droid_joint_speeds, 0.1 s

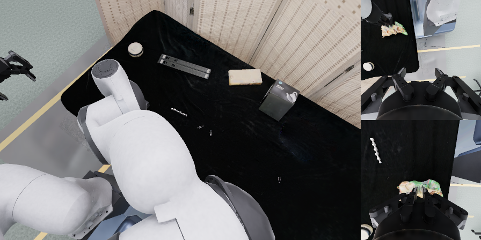R joints 45 35 16 -102 -12 135 113, 329 321 80, -1 1 -100, -100 2 1, 16. L joints 19 -49 36 -149 27 104 90, 157 553 314, 0 0 -100, -99 14 0, 85. Camera 207 -15 821, 29 21 -93, 60 -80 0

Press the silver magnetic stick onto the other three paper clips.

[-0.01, -0.07, 0.01, -0.04, 0.02, -0.03, 0.00, 0.81, 0.00, 0.00, 0.00, 0.00, 0.00, 0.00, 0.00, 0.00]
